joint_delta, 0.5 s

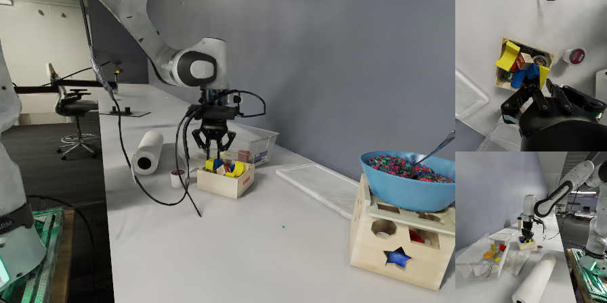R joints -7 5 16 -130 -3 136 -43, 521 87 77, 1 0 -100, -83 56 -1, 29. Camera 213 -620 362, 43 85 -32, 90 -44 4

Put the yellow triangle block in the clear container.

R500500500500500499500471
